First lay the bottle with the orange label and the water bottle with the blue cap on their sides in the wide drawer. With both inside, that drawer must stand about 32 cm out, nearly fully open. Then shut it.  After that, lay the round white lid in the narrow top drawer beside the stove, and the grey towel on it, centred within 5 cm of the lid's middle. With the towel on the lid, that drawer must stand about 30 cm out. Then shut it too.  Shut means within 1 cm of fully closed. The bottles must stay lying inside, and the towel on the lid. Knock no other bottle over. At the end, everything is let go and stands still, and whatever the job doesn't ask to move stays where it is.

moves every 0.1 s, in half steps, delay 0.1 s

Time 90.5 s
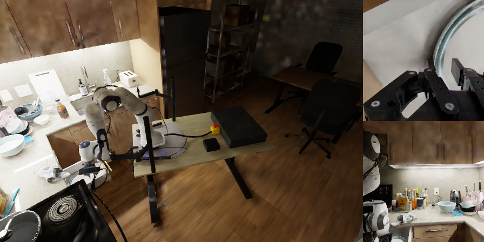C537 R321808476488599496406488470030e375649511

R502496501
R502496501
R502496501
R502496501
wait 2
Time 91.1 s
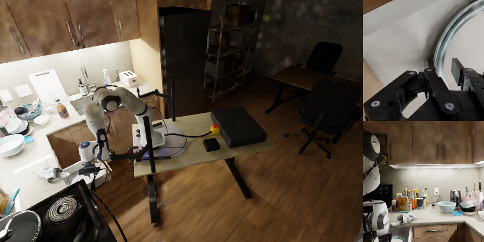C537 R321808476489599496406488469030e375649512

hold
R500500503
R501500506
R499478504
R498456503500502500500
R497406500500506497500
R498364499500508497500
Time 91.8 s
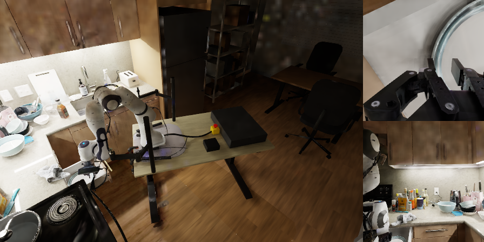C537 R321805475489599497406488469030e377647513

R498332499500510497500
R500316500498510496500
R488316499498512496506
R476324495498512496506
